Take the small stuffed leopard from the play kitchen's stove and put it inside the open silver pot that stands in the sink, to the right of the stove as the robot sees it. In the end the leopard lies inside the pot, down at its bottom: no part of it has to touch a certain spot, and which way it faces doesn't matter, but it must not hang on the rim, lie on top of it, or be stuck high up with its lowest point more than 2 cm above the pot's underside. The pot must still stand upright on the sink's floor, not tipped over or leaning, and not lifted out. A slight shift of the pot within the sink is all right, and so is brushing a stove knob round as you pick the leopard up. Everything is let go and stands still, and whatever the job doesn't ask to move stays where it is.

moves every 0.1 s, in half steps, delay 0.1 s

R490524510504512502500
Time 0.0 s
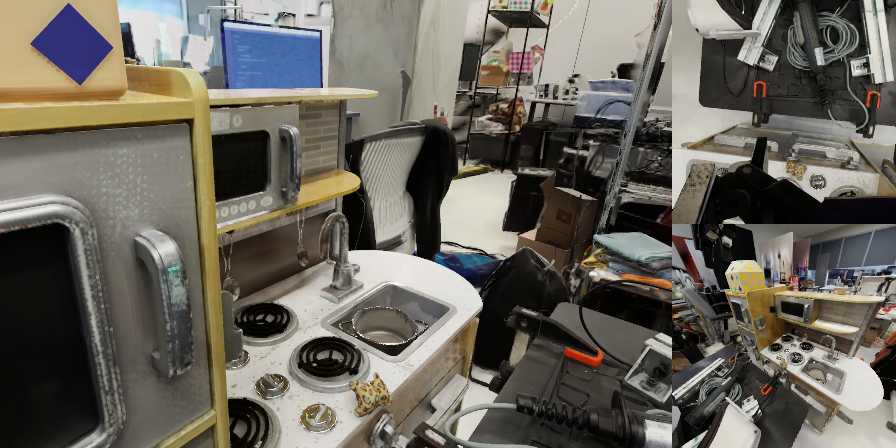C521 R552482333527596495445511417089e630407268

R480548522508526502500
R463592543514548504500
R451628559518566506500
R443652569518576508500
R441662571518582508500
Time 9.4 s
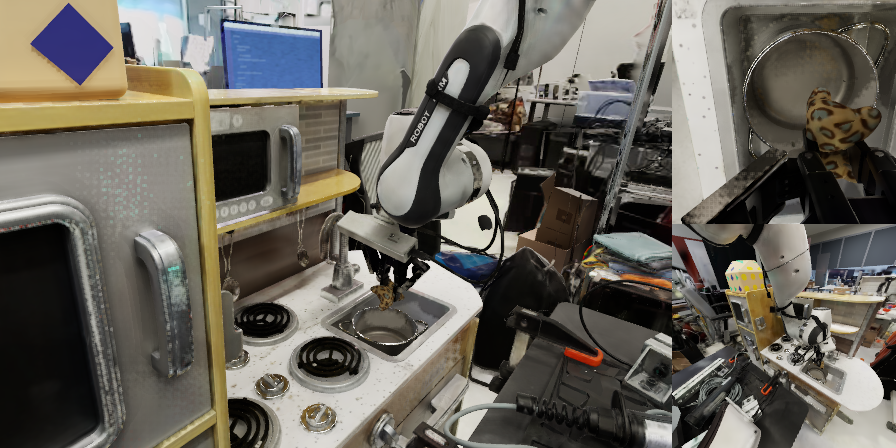C521 R531605427500599514423490564026e572458350

R496502502
R496498500
R496498500
hold
hold
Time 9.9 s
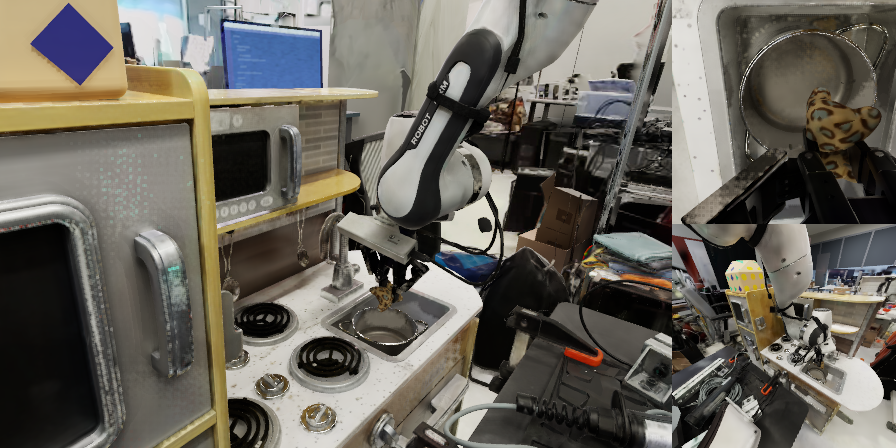C521 R530606427499599514423490563026e572460351

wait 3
R500520498
R498538500
R498564500
R496584504
R494588508
R494586512
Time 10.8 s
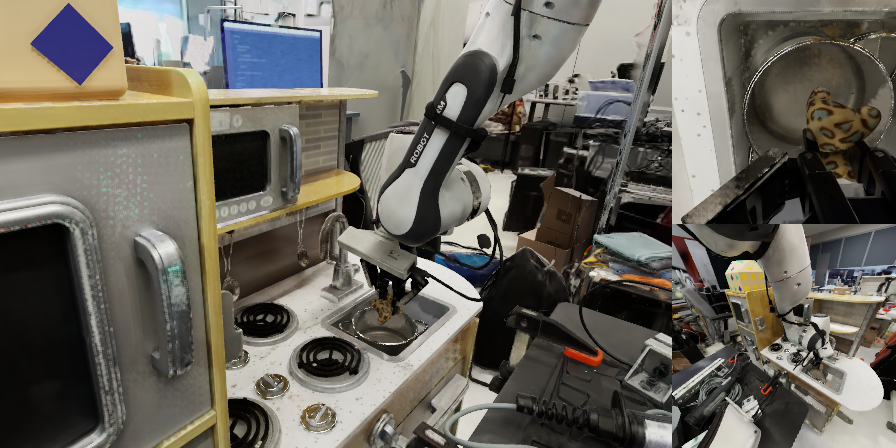C521 R530613426498599514423490563026e571465352

R494574514
R494562516
R494546516
R494536516
R496522514
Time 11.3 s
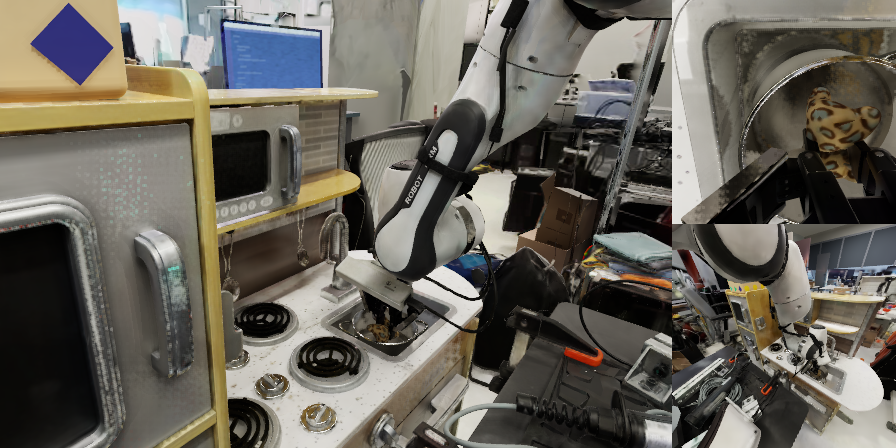C521 R530626425498599514423490563026e570476353

R498512512
R498504512502504498535
R500500510502504498535
R500500510502504498535
R502500508502504498525
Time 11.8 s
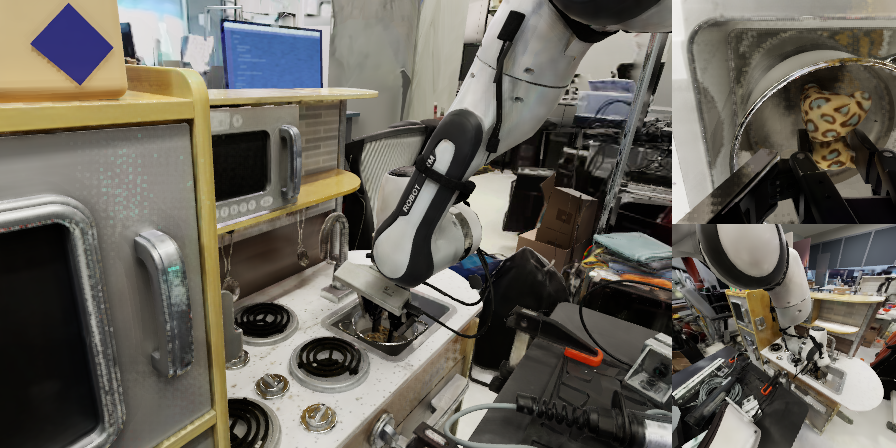C521 R529628426498599514423489562039e570478354

R502502504500502498516
R500502502500502498506
hold
hold
hold
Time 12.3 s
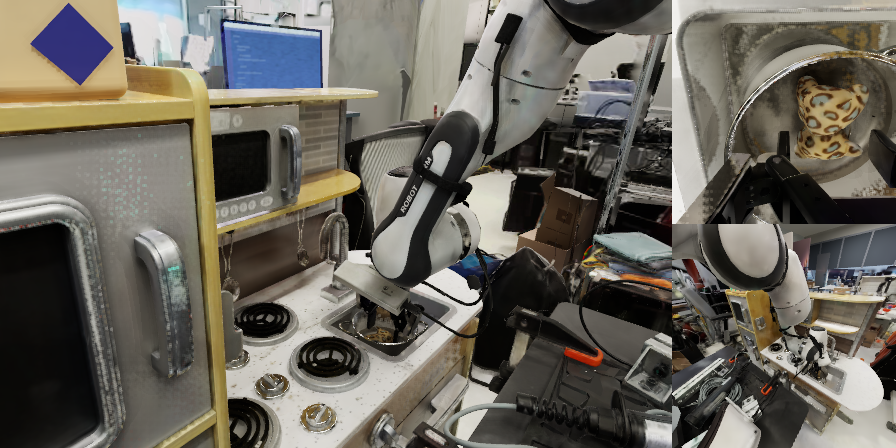C521 R529628427498599515423489563060e569479353

hold
hold
hold
hold
hold
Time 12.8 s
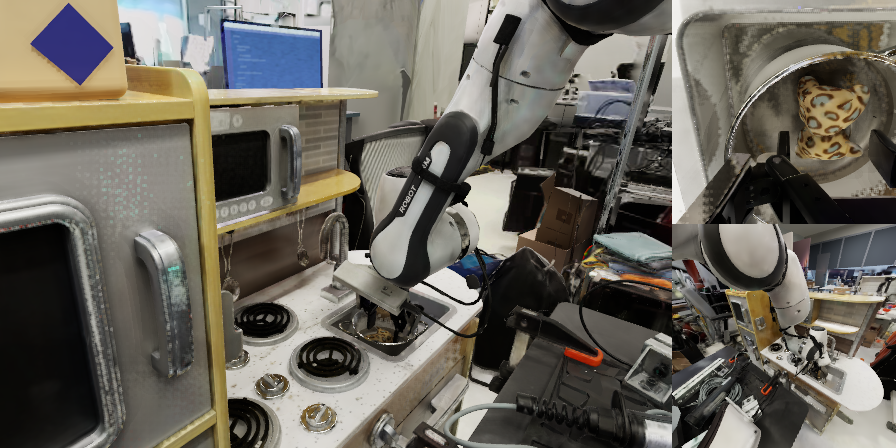C521 R530628427499599515423490563060e569479353

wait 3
R500484498
R500468498
R500432498
R502400496
R510362486
R518338476
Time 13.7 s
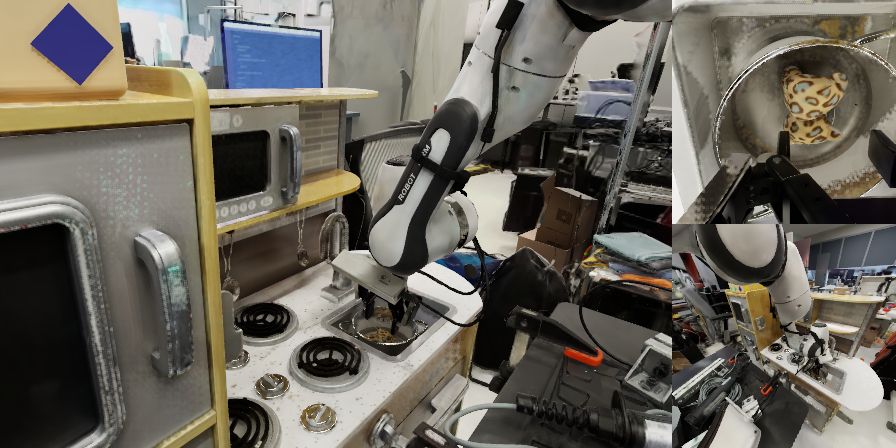C521 R528622430498599516424488564060e569474352

R529336459496500498529
R539342447496498498529
R549370437496498498526
R555394431496496498516
R551424435496496498506
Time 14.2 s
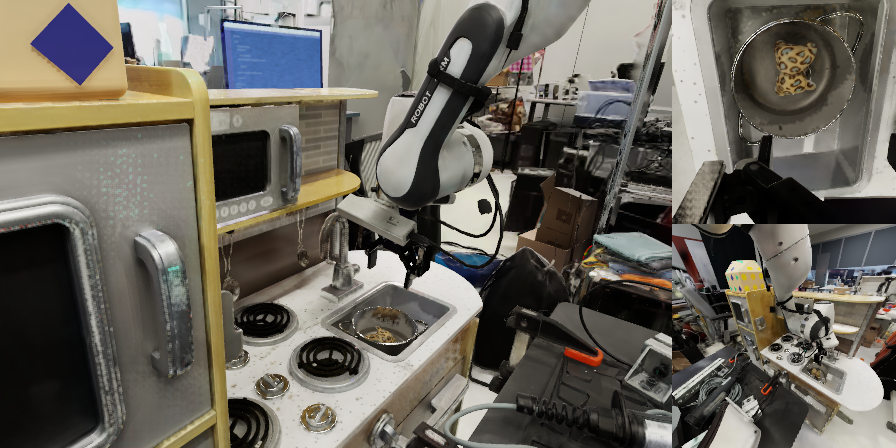C521 R531597429498599516425488565086e573453348

R545446441496494498500
R533464455498494500500
R521476468
R514484478
R510486484
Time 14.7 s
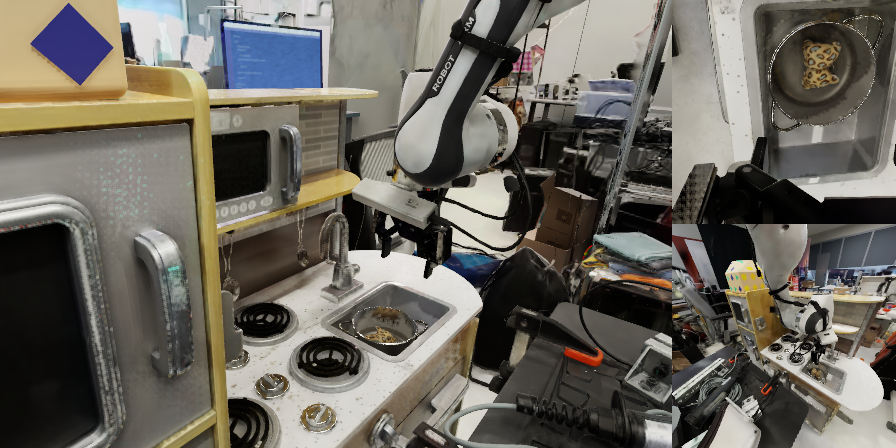C521 R536590422500599514425490565089e575443344

R508488486
R506486488
R506488490
R504490494
R502494496
